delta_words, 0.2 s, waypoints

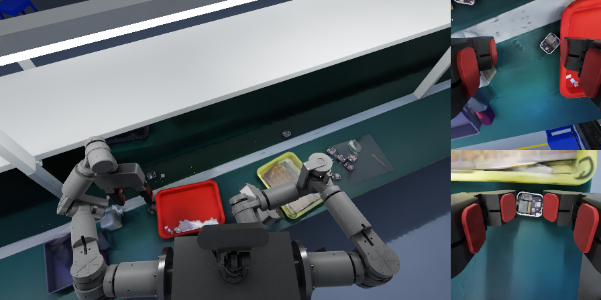R 211 1271 469, 41 87 25, 52 0 -85, 27. L -435 1171 472, 0 100 -3, 100 0 2, 106. Camera 1293, -2 85 53, 100 2 0

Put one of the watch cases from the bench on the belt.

R left 1 up 7 near 1 tipaway 0 close 15 L right 1 up 1 away 2
